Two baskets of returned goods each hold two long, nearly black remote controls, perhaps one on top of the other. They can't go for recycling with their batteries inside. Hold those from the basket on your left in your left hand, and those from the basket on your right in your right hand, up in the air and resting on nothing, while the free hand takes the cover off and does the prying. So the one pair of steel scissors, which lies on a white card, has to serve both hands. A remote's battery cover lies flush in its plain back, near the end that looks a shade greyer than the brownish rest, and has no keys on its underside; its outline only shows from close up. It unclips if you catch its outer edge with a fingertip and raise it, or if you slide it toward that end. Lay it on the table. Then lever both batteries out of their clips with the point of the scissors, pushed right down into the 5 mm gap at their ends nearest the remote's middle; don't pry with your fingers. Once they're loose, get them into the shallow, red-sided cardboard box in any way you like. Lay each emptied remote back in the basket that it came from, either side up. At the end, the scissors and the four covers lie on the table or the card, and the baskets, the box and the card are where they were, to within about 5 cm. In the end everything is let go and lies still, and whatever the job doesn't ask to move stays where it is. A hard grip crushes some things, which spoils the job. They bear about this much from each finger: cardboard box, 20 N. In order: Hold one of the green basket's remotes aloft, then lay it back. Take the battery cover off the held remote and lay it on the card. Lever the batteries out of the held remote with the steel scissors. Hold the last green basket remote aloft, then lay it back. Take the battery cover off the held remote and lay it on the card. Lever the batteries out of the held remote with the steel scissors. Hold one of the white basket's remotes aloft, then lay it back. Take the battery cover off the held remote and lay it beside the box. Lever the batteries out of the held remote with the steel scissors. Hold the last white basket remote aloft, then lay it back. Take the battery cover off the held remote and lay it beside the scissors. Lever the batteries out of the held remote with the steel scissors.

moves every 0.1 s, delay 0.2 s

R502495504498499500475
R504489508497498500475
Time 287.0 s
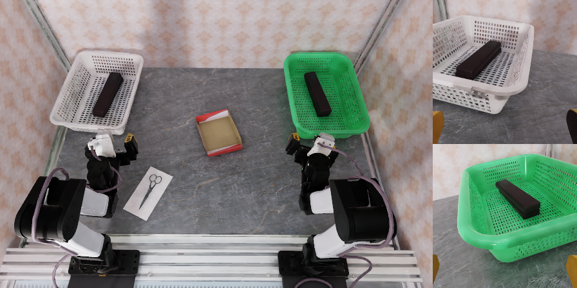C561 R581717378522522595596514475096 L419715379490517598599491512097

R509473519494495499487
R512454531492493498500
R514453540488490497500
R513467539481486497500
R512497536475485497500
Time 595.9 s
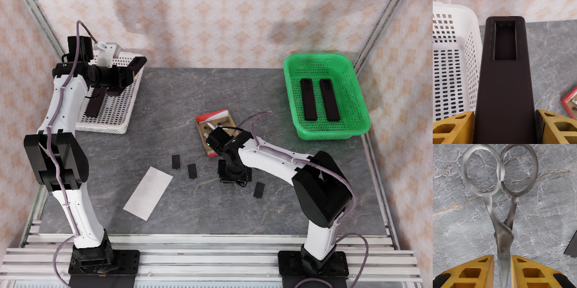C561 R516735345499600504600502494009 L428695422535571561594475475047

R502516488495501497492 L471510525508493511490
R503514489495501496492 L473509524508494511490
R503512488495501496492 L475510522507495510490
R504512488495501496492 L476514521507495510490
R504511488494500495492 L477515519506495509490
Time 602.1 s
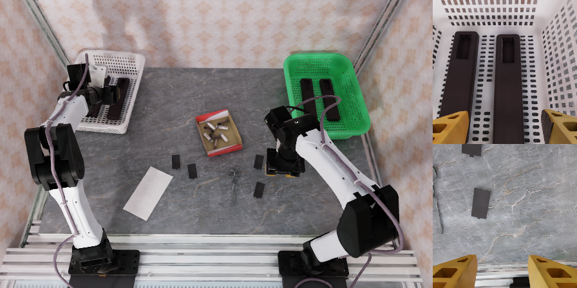C561 R549712342500600500600500493036 L405718426504571570600502493057

R510493492 L502471485
R508493493 L502470487
R507494493 L502470487
R507494494 L503470487
R507494494 L503469488499501500500
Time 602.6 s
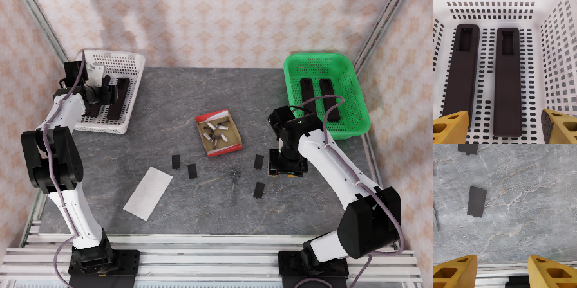C561 R551711342500600499600500494036 L405715422504574567600501493057

R505494494 L503471489
R503496496 L503474491
R502499498 L503478490
L503479491
L503478491
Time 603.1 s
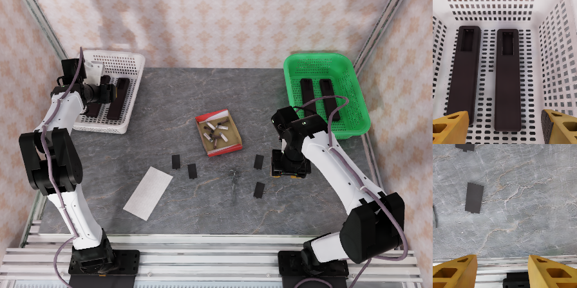C561 R552710340500600500600500494036 L405713421504574567600501493057

L503478492
L502480493
L502487495
L502498496
L502506497
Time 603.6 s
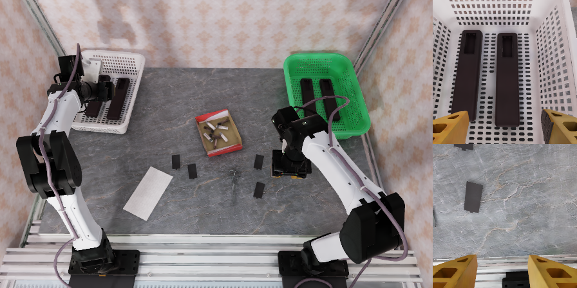C561 R553710340500600499600500494036 L405707420504573568600502493057

L501507499
L501506500
L501505501
L501504501
L501504501
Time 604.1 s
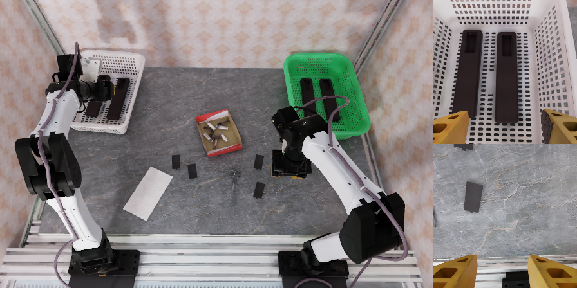C561 R553710340500600499600500494036 L405706419504574567600501492057

L501504501
L501504501
L501504501
L501504501
L501504501
L500504501
L500504501
L500504501
L500504501
L500503501
L500503501
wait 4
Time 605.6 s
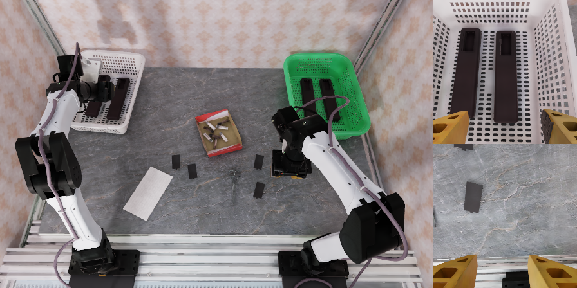C561 R553710340500600499600500494036 L406707419505575566600501492057

hold
hold
hold
hold
hold
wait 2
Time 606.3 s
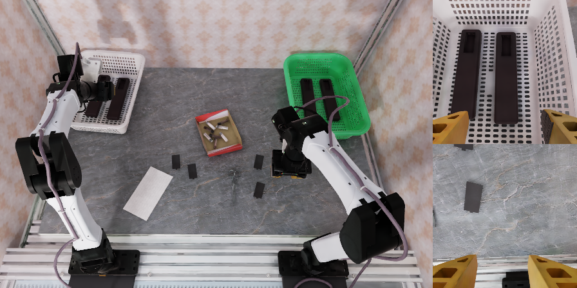C561 R553710340500600499600500494036 L406707419505574567600501492057

hold
hold
hold
hold
hold
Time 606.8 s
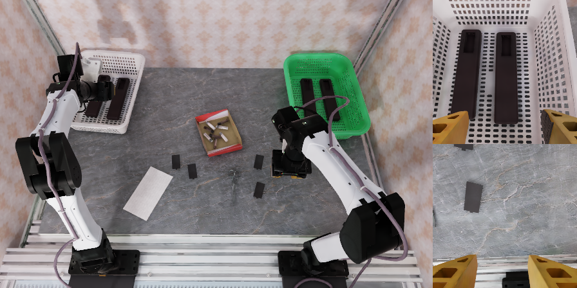C561 R553710340500600499600500494036 L406707419505574567600501492057

done
